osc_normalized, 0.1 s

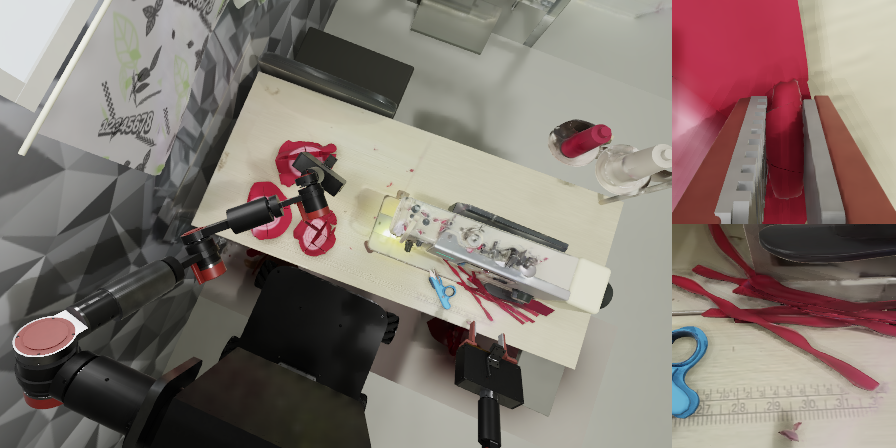R 316 -403 139, 78 1 -63, 0 -100 -1, 70. L 578 158 22, 36 1 -93, -23 -97 -10, 9. Camera 313 15 1044, 12 5 -99, 39 -92 0

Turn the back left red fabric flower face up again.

[0.000, 0.000, 0.000, 0.000, 0.000, 0.000, -1.00, 0.004, -0.012, 0.010, -0.006, -0.005, -0.003, 0.37]
